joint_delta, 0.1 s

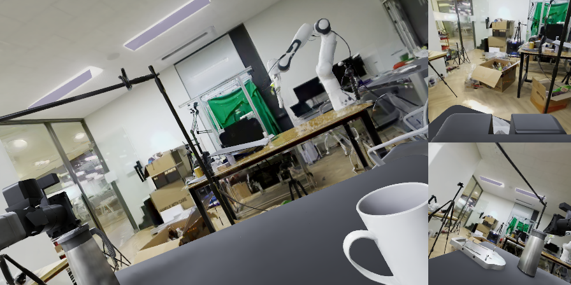R joints 28 151 150 -3 0 0, 648 350 246, 88 47 -7, 47 -88 0, 0. Camera 104 -339 283, 94 35 0, 31 -84 -45

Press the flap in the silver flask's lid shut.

R500488494554500499500
